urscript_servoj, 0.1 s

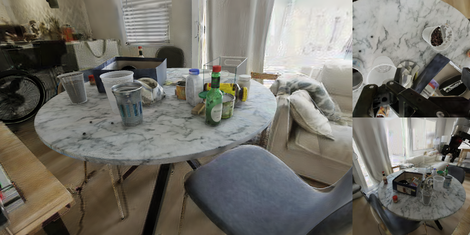R joints -2 -41 -7 -149 11 112 7, 355 0 349, 8 25 -97, 31 91 26, 89. Camera 94 -646 275, 70 55 -46, 60 -80 -4
servoj([-0.0319, -0.7085, -0.1205, -2.5980, 0.1974, 1.9553, 0.1237])
rq_move(0)

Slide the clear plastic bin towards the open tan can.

servoj([-0.0761, -0.5849, -0.0932, -2.5419, 0.1464, 2.0546, 0.2117])
